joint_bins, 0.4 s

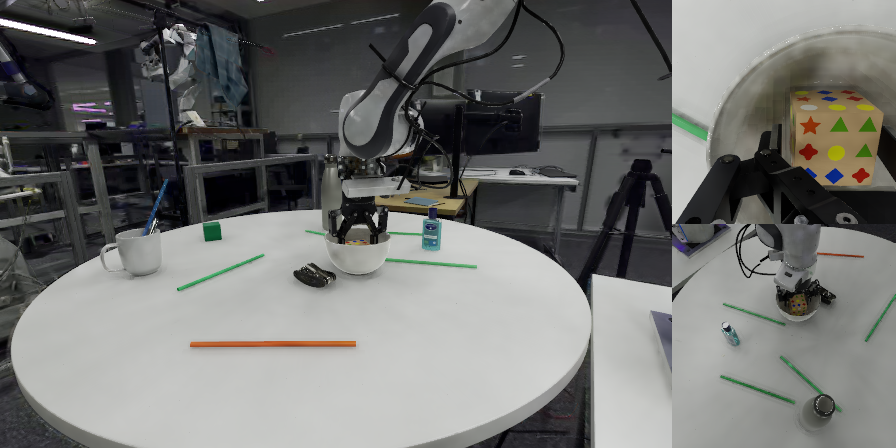R joints -3 29 1 -115 1 145 34, 606 -26 49, 0 0 -100, 61 79 0, 70. Camera 199 598 299, 58 -77 -24, -80 -60 -2

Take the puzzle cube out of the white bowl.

129 128 127 128 128 128 128 192
